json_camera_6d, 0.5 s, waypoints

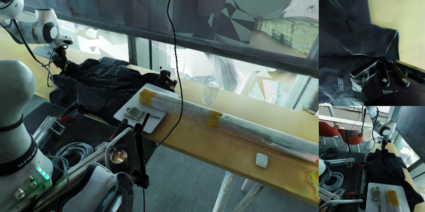R -522 -185 1255, 0 75 66, -89 -30 34, 7. Camera 745, 0 -74 -67
{"arm": {"position": [-0.522, -0.185, 1.255], "rotation": [-0.457, 0.592, -0.663, -0.889, -0.301, 0.344], "gripper": 0.007}}

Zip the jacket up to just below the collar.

{"arm": {"position": [-0.523, -0.184, 1.254], "rotation": [-0.451, 0.597, -0.663, -0.893, -0.300, 0.337], "gripper": 0.027}}
